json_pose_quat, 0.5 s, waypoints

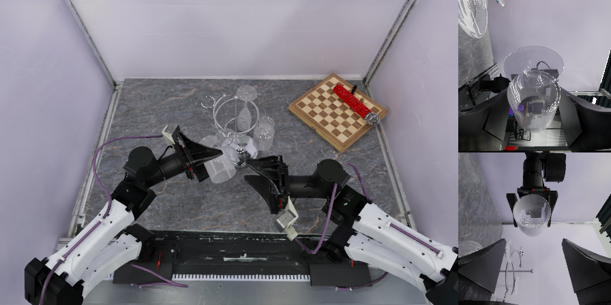R 137 -23 313, 0 100 1, 0 -1 100, 89. L 182 61 309, 46 -89 0, 1 0 100, 68. Camera -167 9 952, 50 3 -87, 1 -100 -3
{"right": {"position": [0.137, -0.023, 0.313], "rotation": [0.002, 0.002, 0.704, 0.710], "gripper": 0.089}, "left": {"position": [0.182, 0.061, 0.309], "rotation": [0.686, 0.688, 0.169, 0.164], "gripper": 0.068}}

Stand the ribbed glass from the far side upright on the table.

{"right": {"position": [0.148, 0.030, 0.309], "rotation": [-0.022, -0.004, 0.712, 0.702]}, "left": {"position": [0.181, 0.062, 0.308], "rotation": [0.684, 0.690, 0.170, 0.164], "gripper": 0.056}}
